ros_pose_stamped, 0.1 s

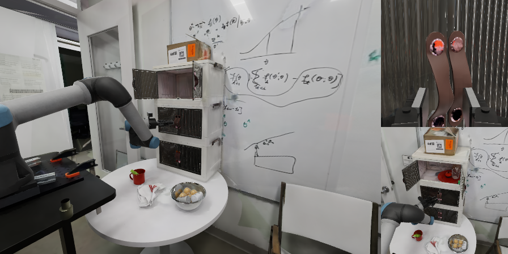R 813 68 416, 83 -56 0, -56 -83 0, 27. Camera -22 -668 609, 81 55 -20, 56 -83 0
pose: {position: {x: 0.8134, y: 0.0680, z: 0.4162}, orientation: {x: 0.675, y: -0.207, z: 0.677, w: 0.207}}
gripper: {position: 0.0273}

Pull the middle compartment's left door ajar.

pose: {position: {x: 0.8206, y: 0.0641, z: 0.4150}, orientation: {x: 0.677, y: -0.206, z: 0.675, w: 0.208}}
gripper: {position: 0.0271}
